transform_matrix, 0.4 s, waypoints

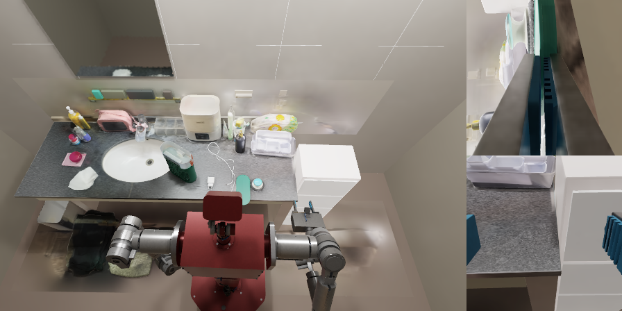R 285 -383 205, 93 1 -38, 0 -100 -1, 74. L 347 -35 17, 71 -69 -12, -8 9 -99, 2. Camera -191 -41 1434, 53 2 -85, 4 -100 0
right matrix: 0.375 0.000 0.927 0.285 -0.013 -1.000 0.006 -0.383 0.927 -0.014 -0.375 0.205; gripper: 0.074
left matrix: -0.695 -0.081 0.715 0.347 -0.719 0.094 -0.689 -0.035 -0.012 -0.992 -0.124 0.017; gripper: 0.002

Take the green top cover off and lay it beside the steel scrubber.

right matrix: 0.374 0.001 0.927 0.286 -0.014 -1.000 0.007 -0.382 0.927 -0.015 -0.374 0.205
left matrix: -0.698 -0.090 0.711 0.346 -0.716 0.100 -0.691 -0.034 -0.009 -0.991 -0.134 0.016; gripper: 0.018
